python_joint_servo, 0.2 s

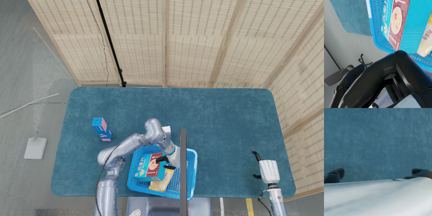R joints 4 -64 2 -87 -90 86 -2, 331 -421 177, 44 38 -81, 86 9 51, 106, tips -12 68 138, -18 161 138, -24 80 86, -35 82 68, -53 81 63. L joints -85 -90 -88 -69 -94 100 213, 293 51 255, -26 67 -69, -20 -74 -64, 40, tips 2 91 121, 19 126 141, 23 76 89, 35 81 71, 51 82 61. Camera 58 25 1273, 47 3 -88, 4 -100 -1
right.servo_j([0.076, -1.125, 0.039, -1.524, -1.576, 1.499, -0.034])
right.gripper.move(0.106)
right.move_thumb(-0.012, 0.068, 0.138)
right.move_index(-0.018, 0.161, 0.138)
right.move_middle(-0.024, 0.080, 0.086)
right.move_ring(-0.035, 0.082, 0.068)
right.move_little(-0.053, 0.081, 0.063)
left.servo_j([-1.489, -1.570, -1.532, -1.196, -1.644, 1.752, 3.716])
left.gripper.move(0.040)
left.move_thumb(0.002, 0.091, 0.121)
left.move_index(0.019, 0.126, 0.141)
left.move_middle(0.023, 0.076, 0.089)
left.move_ring(0.035, 0.081, 0.071)
left.move_little(0.051, 0.082, 0.061)

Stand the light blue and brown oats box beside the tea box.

left.servo_j([-1.481, -1.634, -1.471, -1.224, -1.588, 1.716, 3.730])
left.gripper.move(0.080)
left.move_thumb(0.004, 0.081, 0.131)
left.move_index(0.019, 0.140, 0.143)
